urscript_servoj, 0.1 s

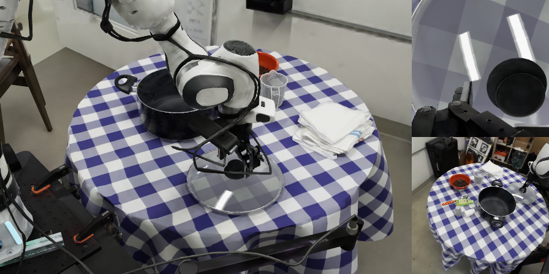R joints -13 29 -7 -124 7 153 -23, 528 -196 48, -1 0 -100, 1 100 0, 84. Camera -136 -839 884, 52 59 -62, 75 -66 0
servoj([-0.2208, 0.4995, -0.1255, -2.1618, 0.1221, 2.6683, -0.4085])
rq_move(0)

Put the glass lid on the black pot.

servoj([-0.2186, 0.5004, -0.1246, -2.1593, 0.1210, 2.6668, -0.4045])
rq_move(27)
